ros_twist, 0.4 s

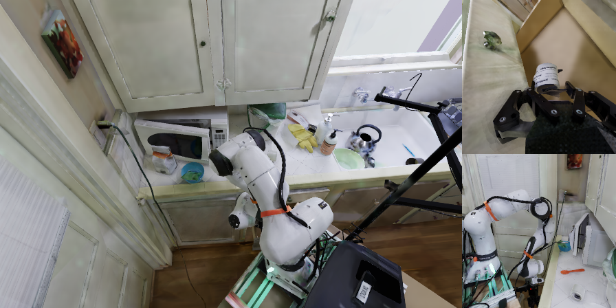R 192 -255 -240, -19 -73 -66, -30 68 -66, 72. Camera -25 336 1051, 41 -47 -78, -75 -66 0

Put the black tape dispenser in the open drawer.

twist: {linear: {x: -0.002, y: -0.008, z: -0.016}, angular: {x: 0.00, y: 0.01, z: 0.03}}
gripper: {position: 0.032}
